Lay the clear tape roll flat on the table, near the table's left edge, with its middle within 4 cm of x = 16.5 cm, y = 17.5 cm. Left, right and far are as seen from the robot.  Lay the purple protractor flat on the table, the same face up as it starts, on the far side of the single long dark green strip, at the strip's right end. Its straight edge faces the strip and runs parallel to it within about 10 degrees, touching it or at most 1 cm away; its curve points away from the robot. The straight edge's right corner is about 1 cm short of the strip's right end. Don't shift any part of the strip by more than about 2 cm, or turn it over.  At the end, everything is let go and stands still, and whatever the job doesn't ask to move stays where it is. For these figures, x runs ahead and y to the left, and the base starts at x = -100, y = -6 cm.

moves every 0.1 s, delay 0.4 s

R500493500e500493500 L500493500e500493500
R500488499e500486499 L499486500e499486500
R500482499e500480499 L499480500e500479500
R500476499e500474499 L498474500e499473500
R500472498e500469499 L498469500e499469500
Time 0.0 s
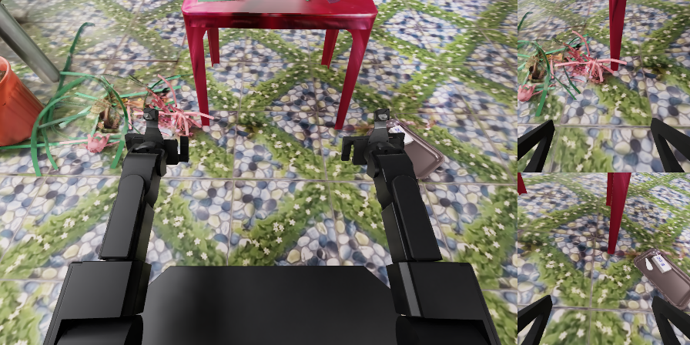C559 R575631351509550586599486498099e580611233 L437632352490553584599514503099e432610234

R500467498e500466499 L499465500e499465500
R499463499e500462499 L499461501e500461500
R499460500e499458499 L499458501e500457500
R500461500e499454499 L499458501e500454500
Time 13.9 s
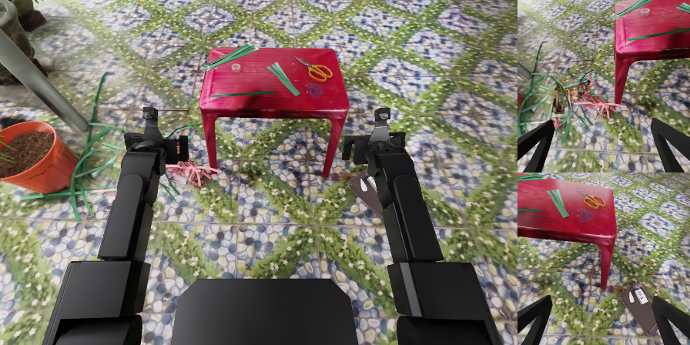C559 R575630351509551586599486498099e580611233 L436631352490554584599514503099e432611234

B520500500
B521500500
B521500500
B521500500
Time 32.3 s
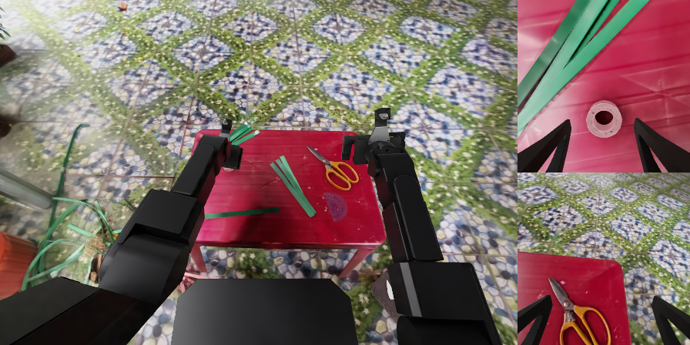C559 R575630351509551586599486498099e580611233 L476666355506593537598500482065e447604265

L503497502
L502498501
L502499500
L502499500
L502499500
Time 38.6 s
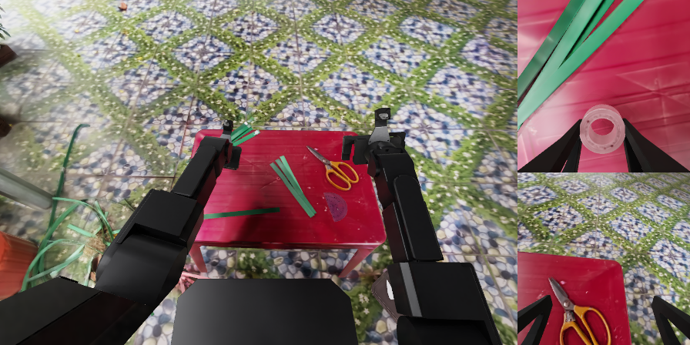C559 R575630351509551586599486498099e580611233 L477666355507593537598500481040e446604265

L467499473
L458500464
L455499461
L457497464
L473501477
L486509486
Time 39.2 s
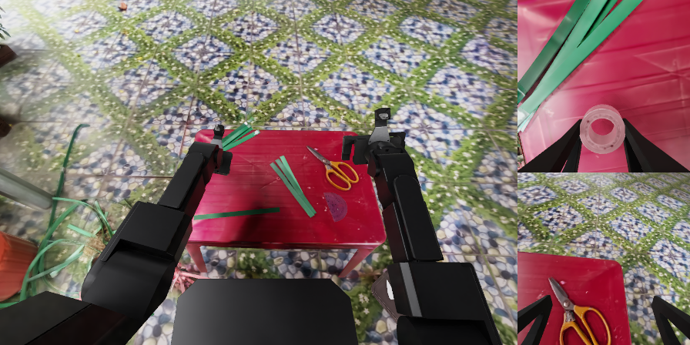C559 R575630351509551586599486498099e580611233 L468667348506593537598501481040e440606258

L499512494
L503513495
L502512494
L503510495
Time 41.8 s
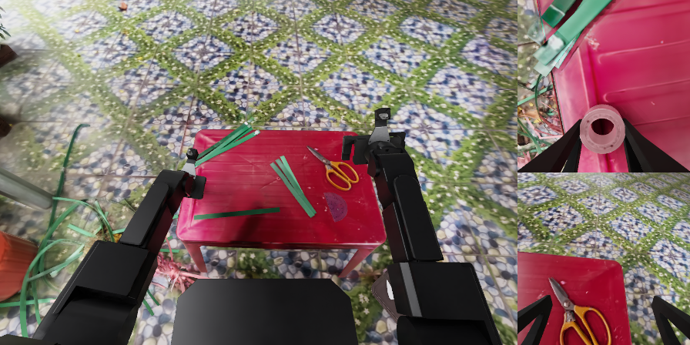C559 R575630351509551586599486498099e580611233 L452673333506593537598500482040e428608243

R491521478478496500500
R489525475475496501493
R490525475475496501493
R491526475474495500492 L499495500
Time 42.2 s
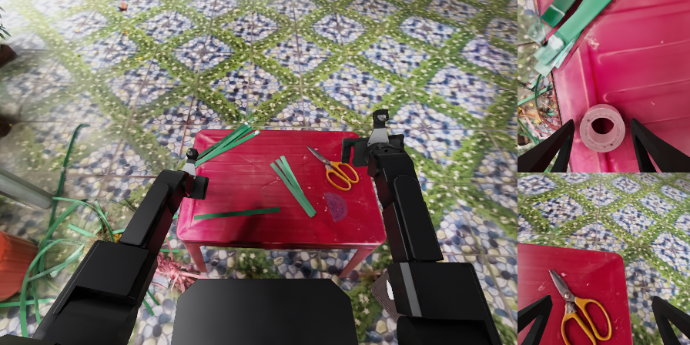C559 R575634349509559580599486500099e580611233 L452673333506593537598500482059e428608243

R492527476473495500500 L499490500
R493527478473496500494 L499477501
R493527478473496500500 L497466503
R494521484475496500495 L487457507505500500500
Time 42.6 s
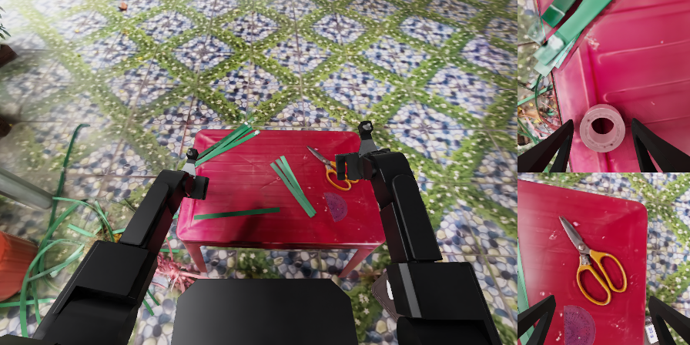C559 R569646337503585553599490509091e580611234 L452673333506593537598500482059e428608242

R496515490476496501500 L475454510508499500500
R497513494487498501500 L460454510510499501500
R497516494497500500500 L457455509511499500500
R495521486 L464465507509499501500
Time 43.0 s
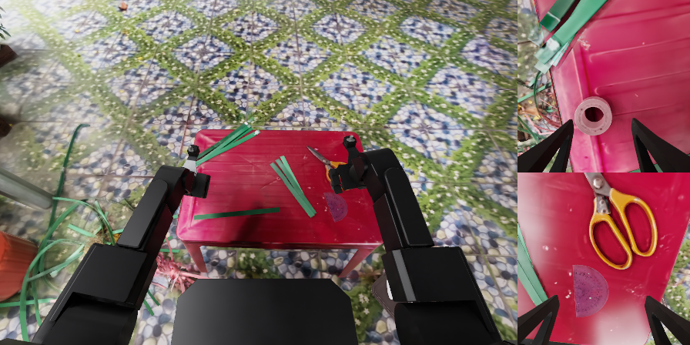C559 R566656326501599517598496518084e580610239 L454666332508593535598499481059e428608241

R494526482497499499500e503500492 L472473505506499502500
R495520487e504499496 L485485503503499501500
R499513492 L490492502
R504506496 L491496501
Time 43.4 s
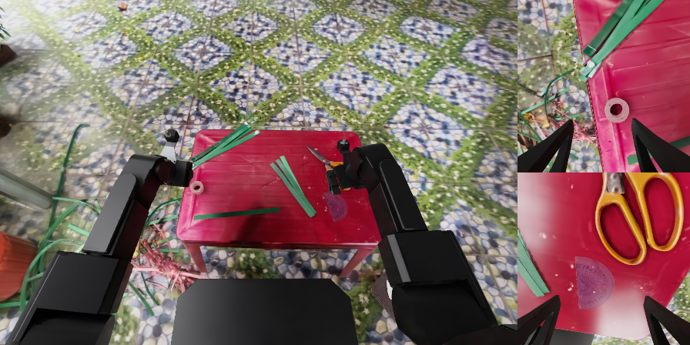C559 R565661324499600503598500520082e580609245 L444650335510589545598498481059e421606237

R504503497 L492497500
R504502497 L492496501
R504502497 L492496501
R504502497 L493496501
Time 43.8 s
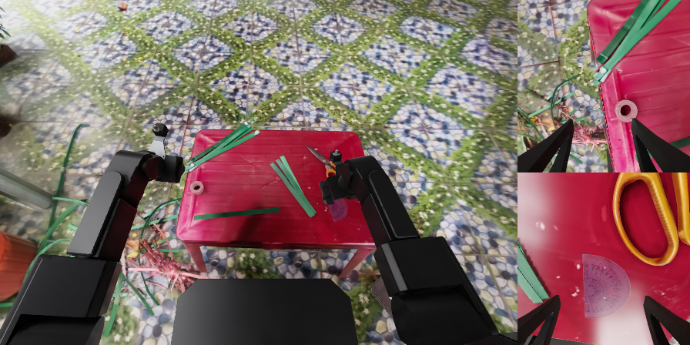C559 R562667320500600502598500521082e580609243 L441646336510587548598499481059e418605236

R503502498 L495497501
R502501499 L498498500
hold
hold
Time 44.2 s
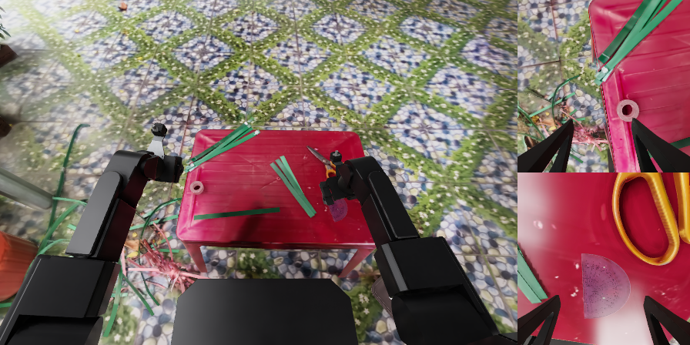C559 R562667320500600501598500521082e580609243 L440646336509587549598500482059e418605236

hold
hold
hold
R501503499500501500500
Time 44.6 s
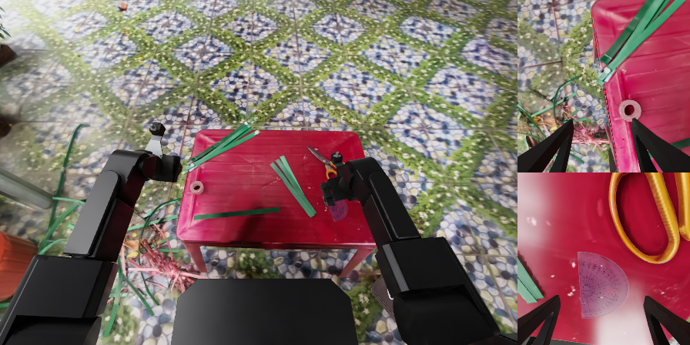C559 R563668320500600501598500521082e581609242 L439645336509587549598500482059e417605236

R502508498
R502510496
R502510495499501500500
R502509496
R502505497
R501505497
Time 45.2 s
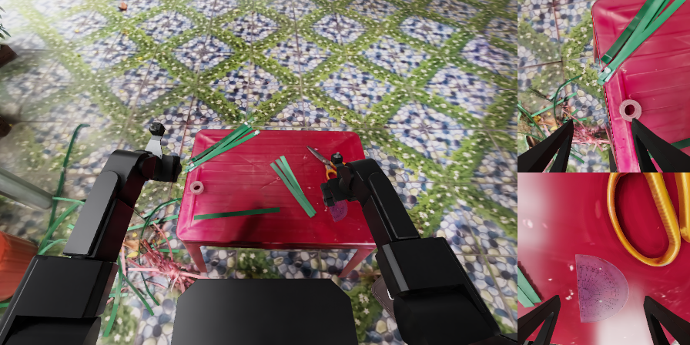C559 R563670320500600501598500520082e581609242 L439645336509587549598500482059e417605236

R501506498
R501505498
R501504498
R500504499
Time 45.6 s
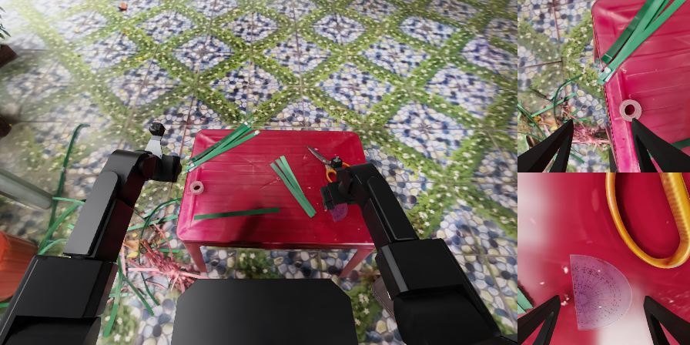C559 R564673319500600501598500520082e581609242 L439645336509587549598500482059e417605236

R500504499
R500503498e504498502
R500503499e504498502
R501503498
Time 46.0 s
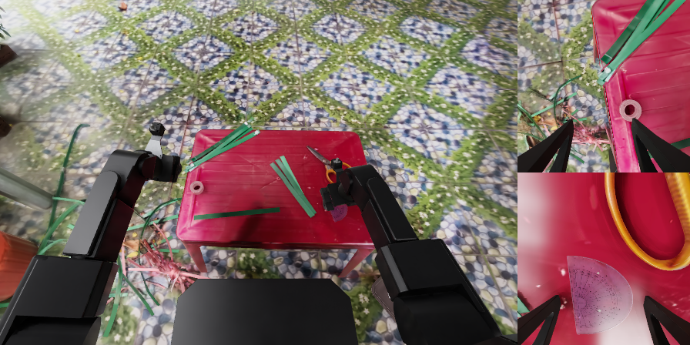C559 R564674318499600501598500520082e581609242 L439645336509587549598500482059e417605236

R500503499
R500503499
R500503498
R500503498
R500503498
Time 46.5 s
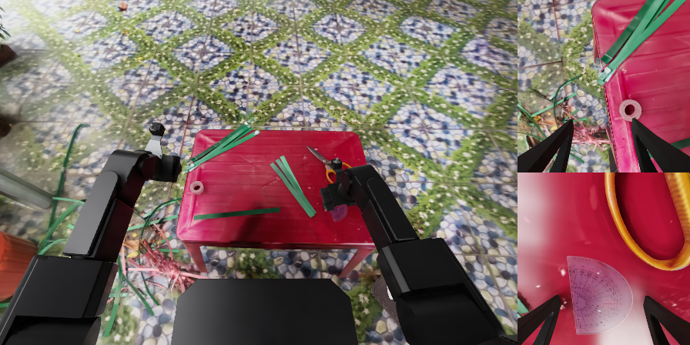C559 R564674318500600501598500520082e582609242 L439645336509587549598500482059e417605236

R500503499
R500503498
R500503498
R500503498
R500503498499501500495
R500503499499501500495
R500503498499501500490
R500501498500501500490
R500500497499501500490
R500500500500500500490
R500500500500500500490
R501500500500500500490
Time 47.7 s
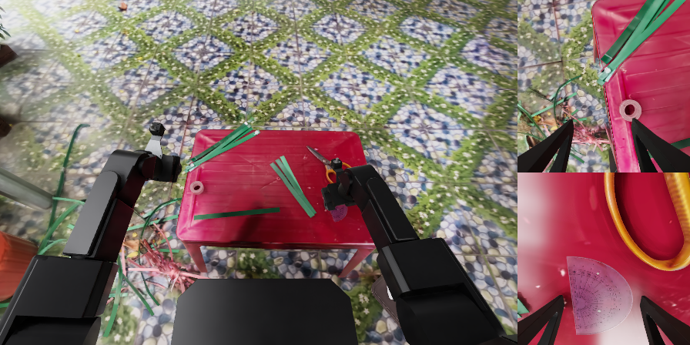C559 R564674318500600501598500520072e582609242 L439645336509587549598500482059e417605236

R500500499500500500490
R501500499500501500490
R501500499500501500495
R500496499499500500495
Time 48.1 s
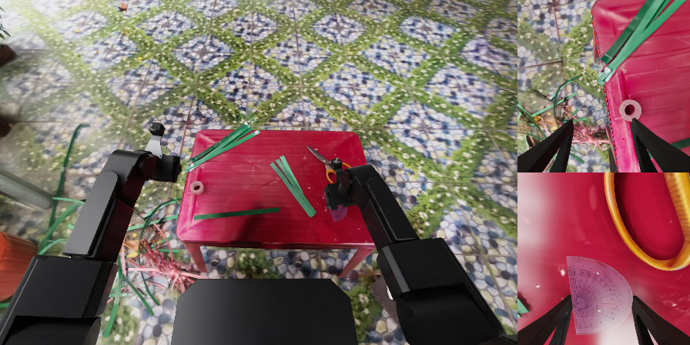C559 R564674318500600501598500520058e582609242 L439645336509587549598500482059e417605236

R500491499499500500495
R500484500500501500505
R500478503
R500482505
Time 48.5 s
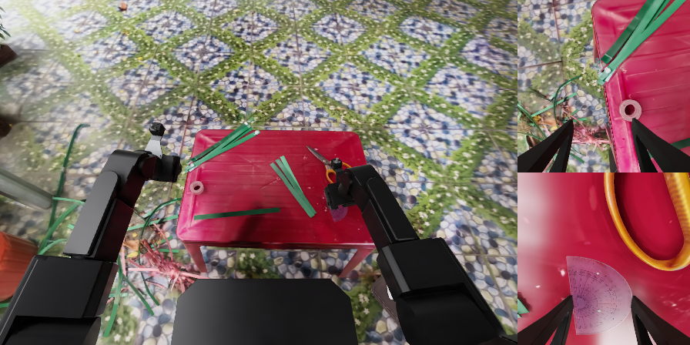C559 R564674318500600501598500520057e582609242 L439645336509587549598500482059e417605236

R502488506
R502494503
R502495503
R502495503
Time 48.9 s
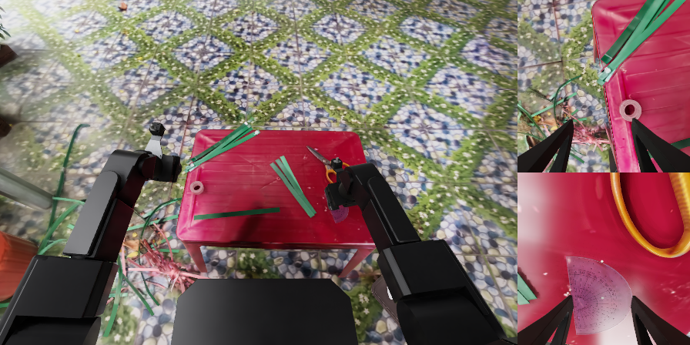C559 R563671317500600499598500520057e582609241 L439645336509587549598500482059e417605236

R501495503
R501495502
R501497502
R500498501
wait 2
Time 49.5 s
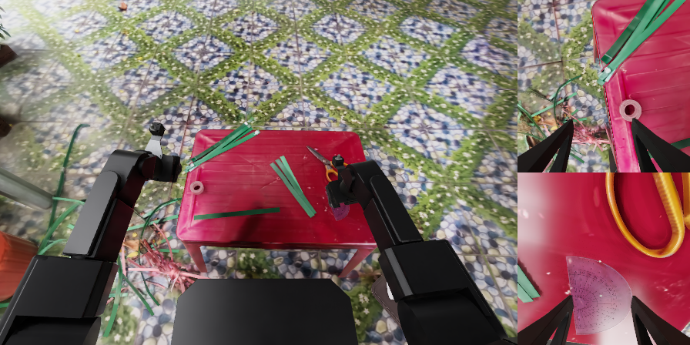C559 R564669318500600500598500519057e582609241 L439645336509587549598500482059e417605236

hold
R495499500499497499500
R490499501500493499500
R480498503500486500500
R472497503500481500500
R469496507501480499500
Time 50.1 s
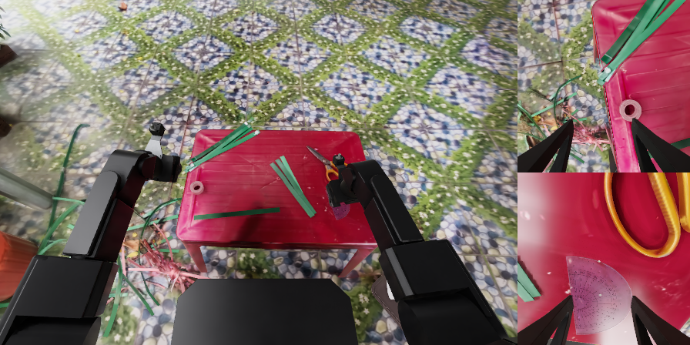C559 R564669318500600500598500519057e582609241 L439645336509587549598500482059e417605236

R467495508501480500500
R466496507500479500500
R466498506500479499500e498493523
R464499505500479499500e496493525
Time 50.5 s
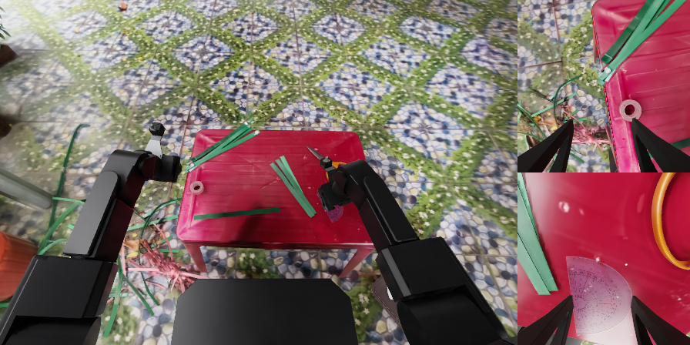C559 R557669317500600499593500537057e582608243 L439645336509587549598500482059e417605236

R465499505500479500500
R469500505500480500500
R466500505499480500500
R465500505500479500500
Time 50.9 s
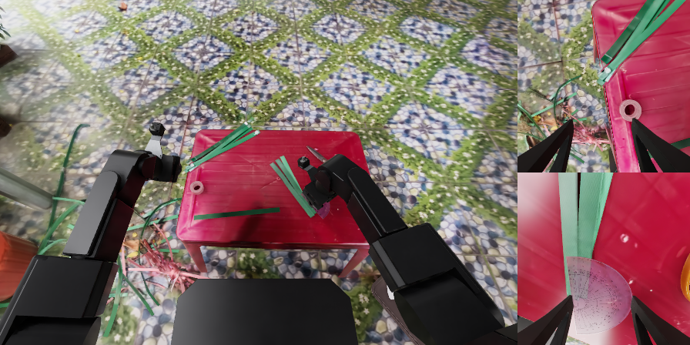C559 R545667319500600500579500562057e581607250 L439645336509587549598500482059e417605236

R466500506500479500500
R470500505500480499500
R471501506500480498500
R469501506500479498500
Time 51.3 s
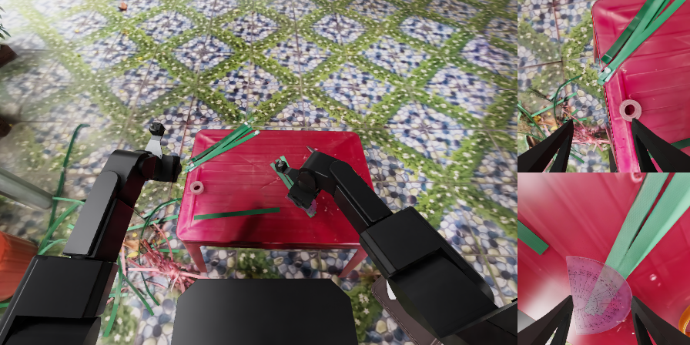C559 R534667321500600500558500581057e579604258 L439645336509587549598500482059e417605236

R469501506500479498500
R469501506500479498500
R470502506500480498500
R481501504500488498500
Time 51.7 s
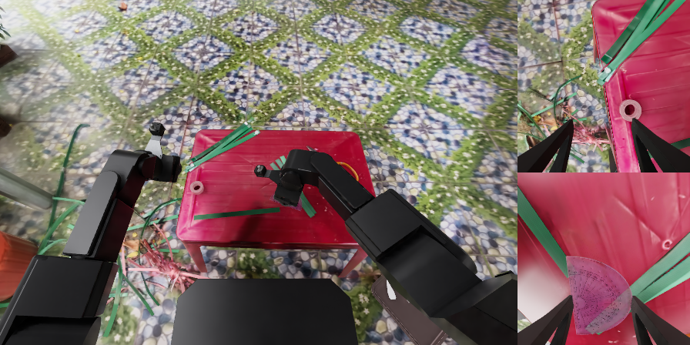C559 R522667322499600500534501594057e574601267 L439645336509587549598500482059e417605236

R486501503500487498500
R487502502500482498500
R487504505501488497500
R482502505501496498500
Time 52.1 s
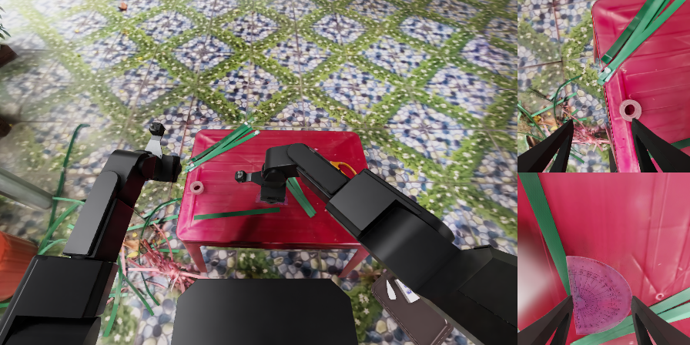C559 R511667325499600500508501600057e567596277 L439645336509587549598500482059e417605236

R488503500
R494506498
R497507500e495494507
R495507499e494493507
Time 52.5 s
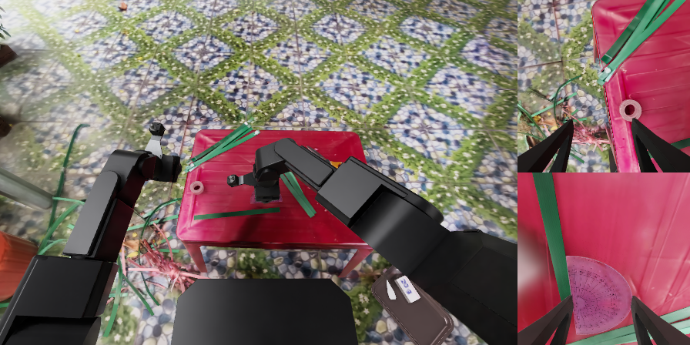C559 R506668325499600499492500600057e562593283 L439645336509587549598500482059e417605236

R495503500
R497503501
R497504501
R498504500
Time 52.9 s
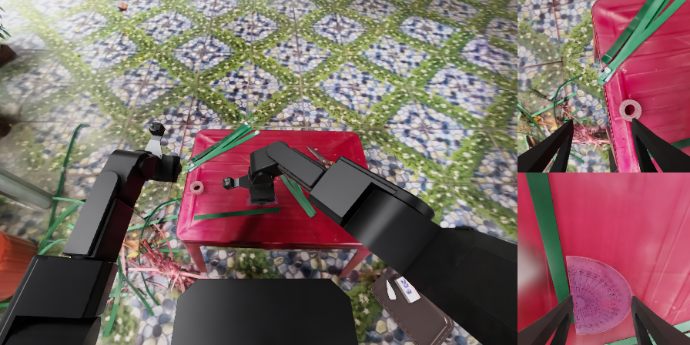C559 R503671324500600499493501600057e559592284 L439645336509587549598500482059e417605236

R498503501
R498501502
R498500502
R498499502
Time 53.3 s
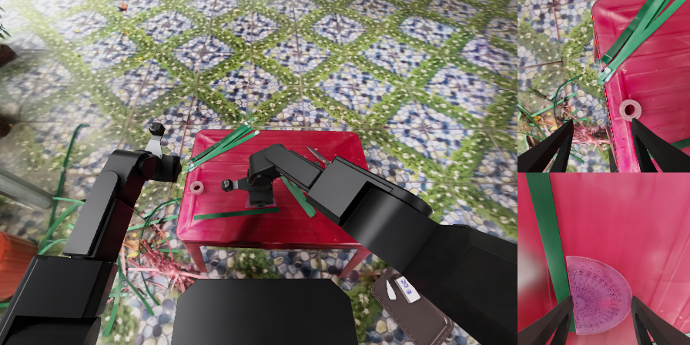C559 R503672323499600498493502600057e558591284 L439645336509587549598500482059e417605236

R498499502
R498499502
R498499502
R498498502
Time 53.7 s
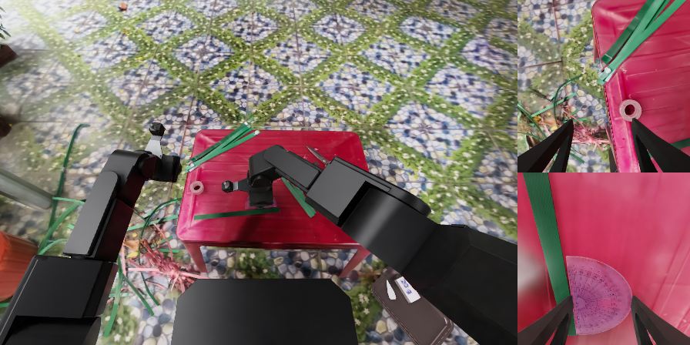C559 R503673323499600498493502600057e558591284 L439645336509587549598500482059e417605236

R499498502
hold
hold
hold
hold
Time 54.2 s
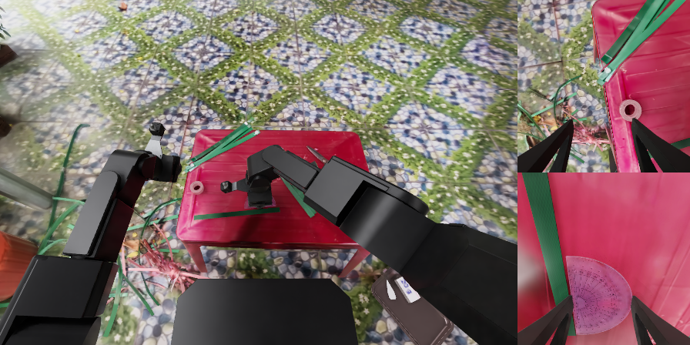C559 R502673324500600499492501600057e557591285 L439645336509587549598500482059e417605236

hold
R500500500500500500514
R500500500500500500511
R500500500500500500507
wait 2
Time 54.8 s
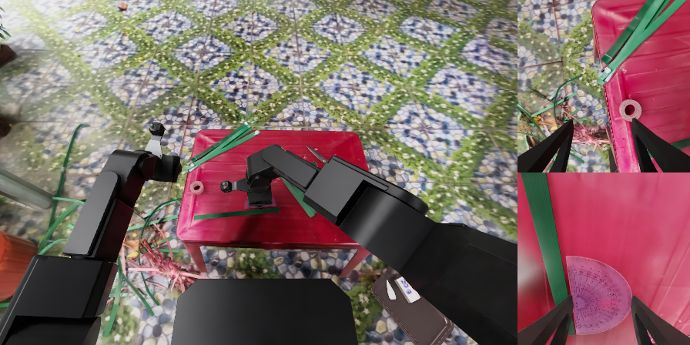C559 R502673324500600499491501600058e557591285 L439645336509587549598500482059e417605236

hold
R500496501
R500494502
R499486504
R499478505
R496467507501500504500
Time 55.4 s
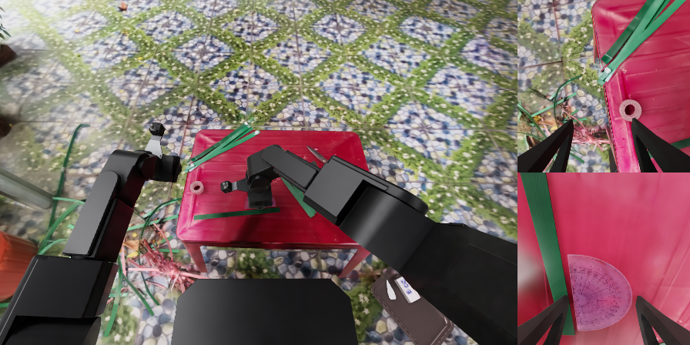C559 R502673324501600499491501600067e557591285 L439645336509587549598500482059e417605236

R500462508501501503500
R502469507
R498477504501501503500
R500488501
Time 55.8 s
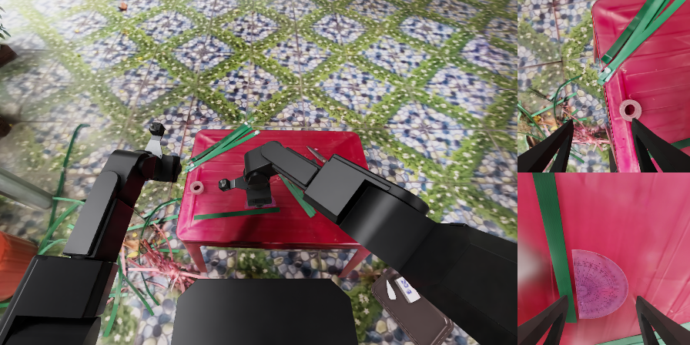C559 R502668324503600499490501599067e558591285 L439645336509587549598500482059e417605236

R501495500e507498501
R504499499e506497502
R506501500
R503499501
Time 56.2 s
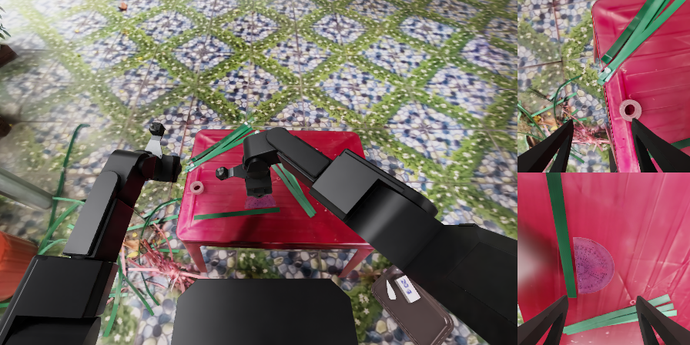C559 R501657327502600501490499600067e561591284 L439645336509587549598500482059e417605236

R502498501
R502498501
R502499500
hold
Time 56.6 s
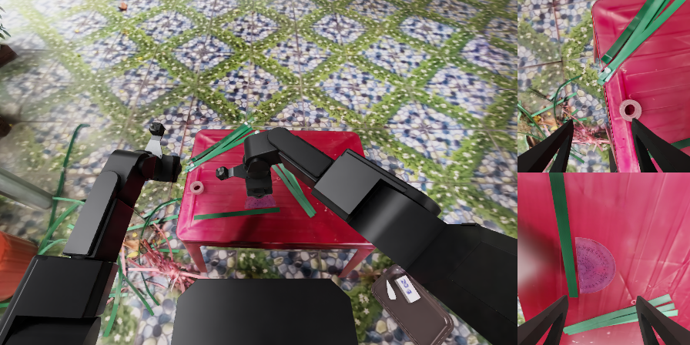C559 R501657326501600500491500600067e562591285 L439645336509587549598500482059e417605236

hold
hold
hold
hold
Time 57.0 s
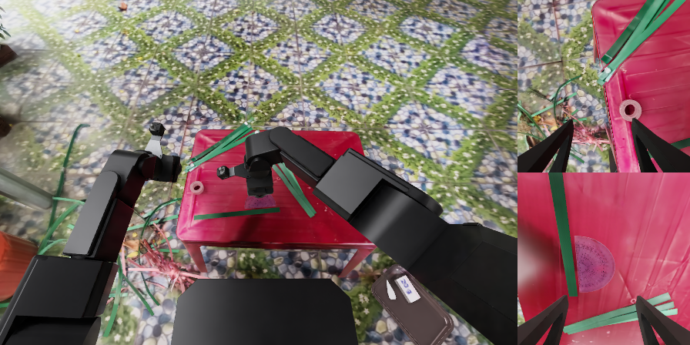C559 R502657326501600500491500600067e562591285 L439645336509587549598500482059e417605236

hold
hold
hold
hold
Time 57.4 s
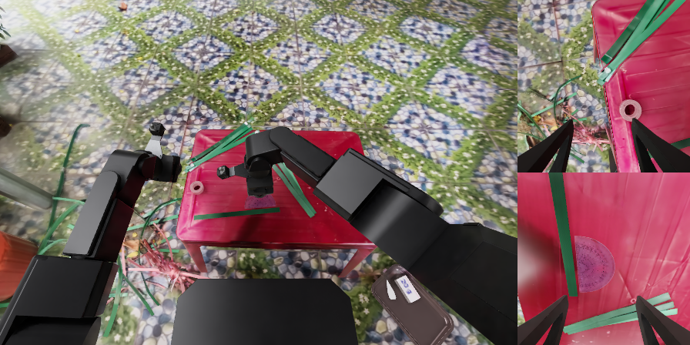C559 R502657326501600500491500600067e562591285 L439645336509587549598500482059e417605236

hold
hold
hold
hold
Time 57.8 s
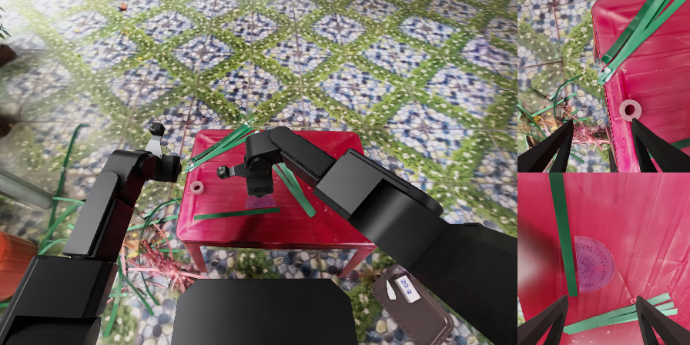C559 R502657326501600500491500600067e562591285 L439645336509587549598500482059e417605236

hold
hold
hold
hold
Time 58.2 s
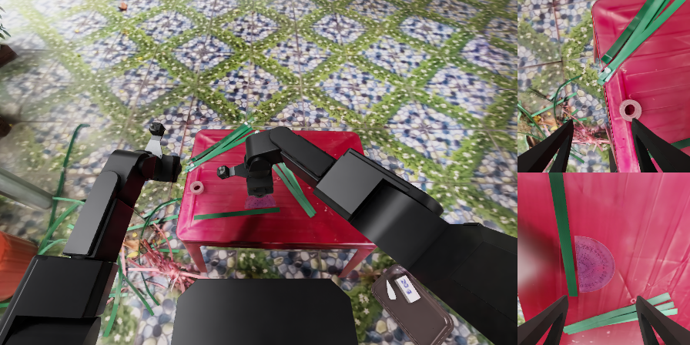C559 R502657326501600500491500600067e562591285 L439645336509587549598500482059e417605236

done
